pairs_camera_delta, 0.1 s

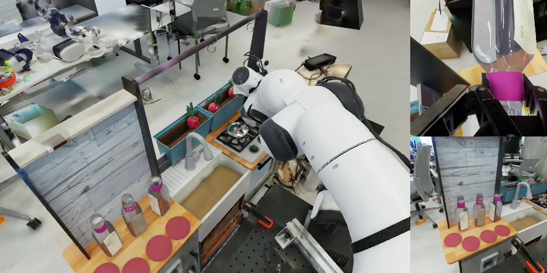R 282 -184 1224, 47 8 88, 55 75 -36, 40. Camera 919, 0 -71 -71

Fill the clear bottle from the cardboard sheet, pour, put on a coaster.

position x=-14 y=-8 z=+3 rotation rx=+1.5 ry=-0.4 rz=-1.9 grip=-39
